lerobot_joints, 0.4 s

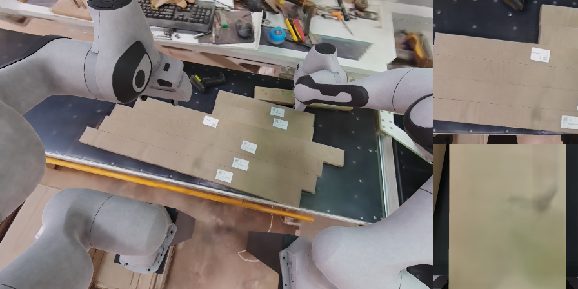R joints -27 59 40 -94 -50 134 -16, 660 -196 16, -1 0 -100, 100 9 -1, 78. L joints 0 -39 1 -158 -1 120 44, 333 278 323, 2 -2 -100, 2 -100 2, 78. Camera 32 51 827, 37 7 -93, 21 -98 1
{"right_j1.pos": -27.5, "right_j2.pos": 59.5, "right_j3.pos": 39.9, "right_j4.pos": -93.7, "right_j5.pos": -49.6, "right_j6.pos": 133.6, "right_j7.pos": -15.5, "right_grip.pos": 100, "left_j1.pos": -0.4, "left_j2.pos": -39.2, "left_j3.pos": 0.6, "left_j4.pos": -158.2, "left_j5.pos": -0.8, "left_j6.pos": 120.1, "left_j7.pos": 44.1, "left_grip.pos": 100}

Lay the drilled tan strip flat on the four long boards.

{"right_j1.pos": -27.3, "right_j2.pos": 59.7, "right_j3.pos": 39.7, "right_j4.pos": -93.4, "right_j5.pos": -49.7, "right_j6.pos": 133.7, "right_j7.pos": -15.2, "right_grip.pos": 100, "left_j1.pos": -0.4, "left_j2.pos": -39.2, "left_j3.pos": 0.6, "left_j4.pos": -158.2, "left_j5.pos": -0.8, "left_j6.pos": 120.1, "left_j7.pos": 44.1, "left_grip.pos": 100}
